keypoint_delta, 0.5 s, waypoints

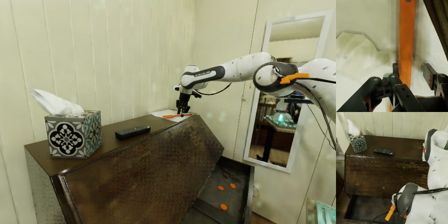R 105 227 971, -13 97 20, 51 23 -83, 42. Camera 634, 1 22 98, 100 -6 0

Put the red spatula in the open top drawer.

R498501504496497504497500505
